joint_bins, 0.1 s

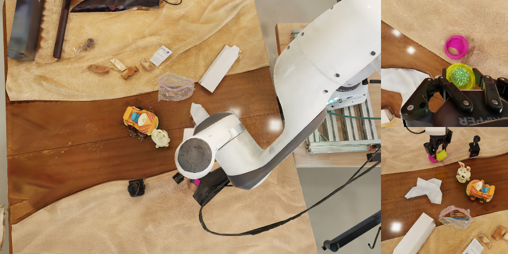R joints 22 22 7 -119 -5 140 84, 516 286 90, 0 0 -100, 78 63 0, 59. Camera 525 344 974, -1 -21 -98, -100 5 0

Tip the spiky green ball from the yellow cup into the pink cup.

128 128 128 128 128 128 128 53
